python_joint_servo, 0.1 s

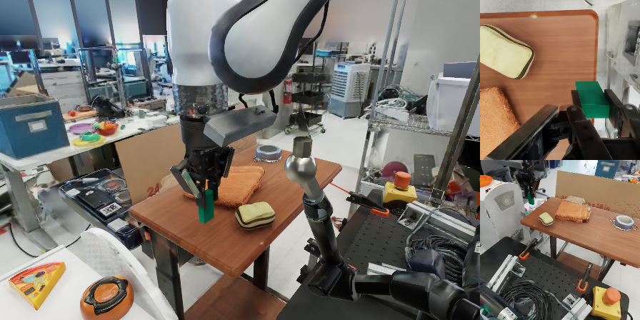R joints 23 20 7 -120 -7 140 32, 503 292 114, 1 -2 -100, -6 100 -2, 29. Camera 157 597 392, 60 -69 -40, -76 -65 0
arm.servo_j([0.409, 0.352, 0.123, -2.101, -0.123, 2.449, 0.553])
arm.gripper.move(0.029)

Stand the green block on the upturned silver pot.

arm.servo_j([0.393, 0.317, 0.136, -2.132, -0.092, 2.445, 0.515])
arm.gripper.move(0.000)
